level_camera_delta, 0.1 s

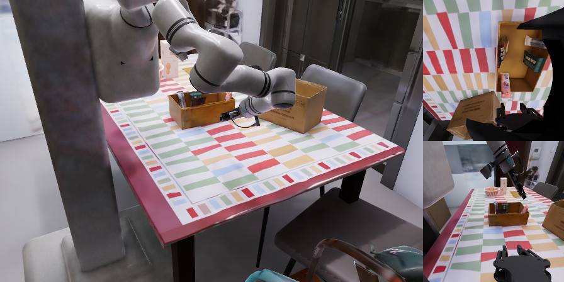R 58 482 998, -35 57 75, 91 0 42, 29. L 41 437 1286, 49 84 24, -43 0 90, 44. Camera 622, 0 49 87, 100 -1 0

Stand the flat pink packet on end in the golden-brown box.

done
